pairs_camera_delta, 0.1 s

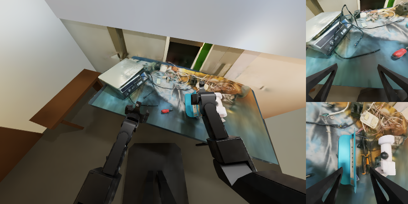R 315 -13 588, 30 5 95, 95 -1 -30, 66. L -90 45 577, 15 -45 88, 94 34 1, 99. Base. Camera 632, 0 -50 -87

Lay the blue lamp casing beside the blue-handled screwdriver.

R: position x=-15 y=+6 z=-43 rotation rx=+5.5 ry=+0.0 rz=-1.8 grip=+4 | L: rotation rx=+0.0 ry=+0.0 rz=+0.0 grip=-1 | base forward=+0 left=+0 turn_left=+0.0
